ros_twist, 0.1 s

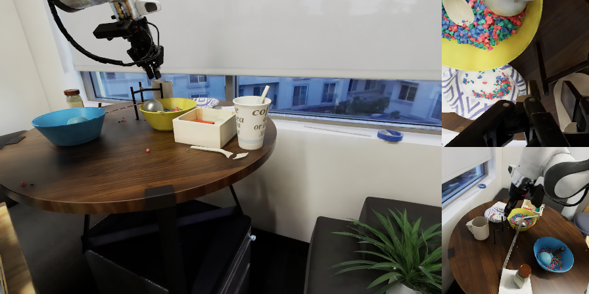R 574 232 144, 30 4 -95, -27 96 -4, 27. Camera 161 -481 246, 64 64 -42, 70 -71 -2

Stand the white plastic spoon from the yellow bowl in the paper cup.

twist: {linear: {x: -0.035, y: -0.108, z: -0.009}, angular: {x: -0.08, y: 0.22, z: 0.19}}
gripper: {position: 0.028}
